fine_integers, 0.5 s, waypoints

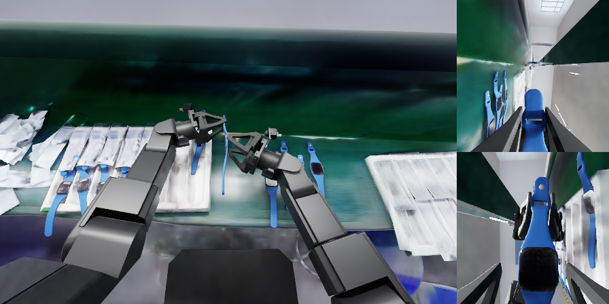R 519 10 143, 46 89 1, -1 2 -100, 71. L 602 34 133, 27 -96 -2, 4 -1 100, 25. Base. Camera 220 24 625, 50 -1 -87, -1 -100 1
51874,997,14309,-15233,3881,-3673,7128,60169,3405,13350,15713,2500,1863,2457,0,0,0

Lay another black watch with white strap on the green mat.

52505,2430,13991,-15341,4001,-3564,0,60164,3379,13389,15711,2499,1864,0,0,0,-2
